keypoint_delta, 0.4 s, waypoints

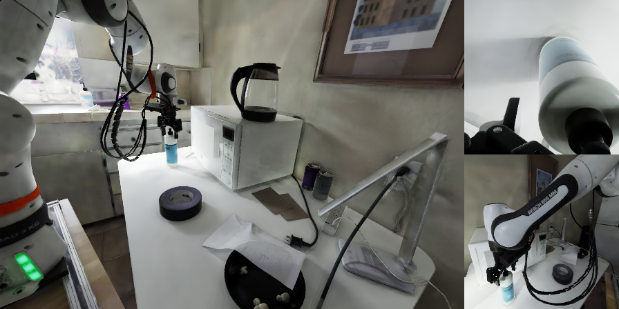R -310 293 940, 0 100 -2, -87 1 49, 88. Camera 460, 2 37 93, 100 -6 0

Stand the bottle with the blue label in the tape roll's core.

R501509502496500507505499503
